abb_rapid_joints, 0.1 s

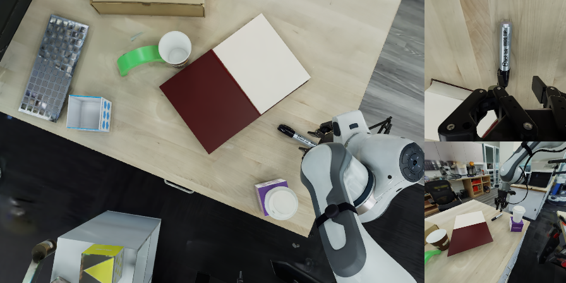R joints 8 29 -5 -111 34 141 -96, 639 72 93, 8 29 -95, -95 31 1, 44. Camera 552 320 1026, 4 1 -100, 21 -98 0
MoveAbsJ [7.6,29.2,-5.4,-110.6,34.4,141.2,-95.6], vmax, fine, tool0;
g_MoveTo 44.4;

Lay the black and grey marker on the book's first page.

MoveAbsJ [5.5,33.1,-3.7,-107.4,37.5,142.1,-99.2], vmax, fine, tool0;
g_MoveTo 44.1;
